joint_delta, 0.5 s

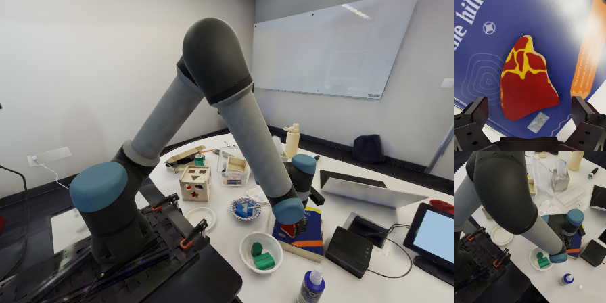R joints -224 -48 111 -153 -90 -10, 497 -293 85, 0 1 -100, -56 -83 -1, 77. Camera -24 -466 663, 63 63 -45, 70 -71 -2

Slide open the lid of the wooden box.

R500470502529500500423
